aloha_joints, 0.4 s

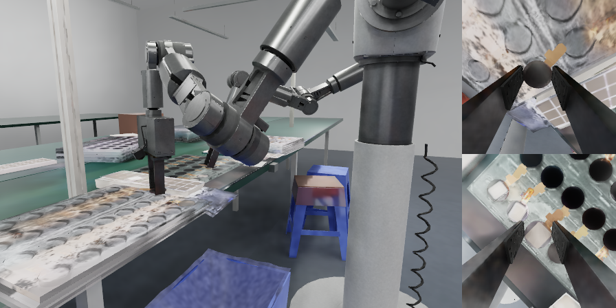R joints 151 -108 -127 -50 27 85 -3, 543 80 44, 27 29 -92, 70 -71 -1, 39. L joints -120 -71 126 -102 -35 114 -97, 503 412 53, 1 1 -100, 82 -57 0, 39. Camera 30 966 266, 43 -88 -18, -90 -43 -1
[-2.097, -1.230, 2.203, -1.782, -0.610, 1.983, -1.702, 0.41, 2.644, -1.885, -2.212, -0.876, 0.474, 1.491, -0.047, 0.41]

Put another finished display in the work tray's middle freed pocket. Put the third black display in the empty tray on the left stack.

[-2.081, -1.229, 2.207, -1.771, -0.594, 1.957, -1.694, 0.36, 2.640, -1.894, -2.225, -0.833, 0.465, 1.451, -0.045, 0.37]
